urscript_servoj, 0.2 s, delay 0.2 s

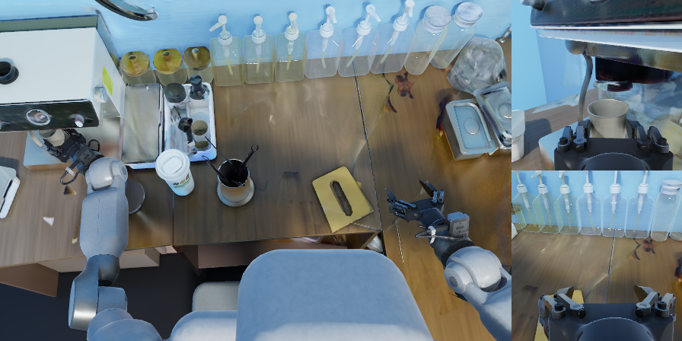R joints 35 -21 -102 129 71 -9 11, 417 -339 220, 79 20 -58, 23 -97 -1, 89. L joints 37 -63 -21 -53 -39 0 -42, 634 632 100, 59 76 -28, 79 -61 0, 52. Camera 31 17 1312, 37 1 -93, 0 -100 -1
servoj([0.6116, -0.3726, -1.7748, 2.2514, 1.2468, -0.1553, 0.1980]) # right
rq_move(0) # right
servoj([0.6403, -1.0926, -0.3606, -0.9175, -0.6752, -0.0071, -0.7320]) # left
rq_move(106) # left

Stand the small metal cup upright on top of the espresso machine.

servoj([0.6414, -1.0897, -0.3633, -0.9172, -0.6747, -0.0078, -0.7339]) # left
rq_move(128) # left
